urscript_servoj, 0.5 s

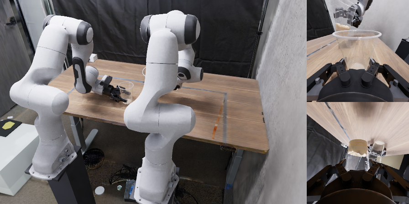R joints 10 25 -12 -123 93 107 -34, 578 -61 160, 22 93 -31, -93 9 -37, 77. L joints -7 40 13 -124 -89 99 117, 499 77 38, 8 -95 -29, -100 -9 0, 75. Camera -608 -390 863, 78 21 -59, 26 -97 0
servoj([0.1724, 0.4433, -0.2117, -2.1517, 1.6199, 1.8703, -0.5930]) # right
rq_move(23) # right
servoj([-0.1296, 0.6953, 0.2277, -2.1594, -1.5614, 1.7303, 2.0451]) # left
rq_move(31) # left

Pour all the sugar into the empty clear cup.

servoj([0.2513, 0.4500, -0.1236, -2.1183, 1.8696, 1.9872, -1.0234]) # right
rq_move(24) # right
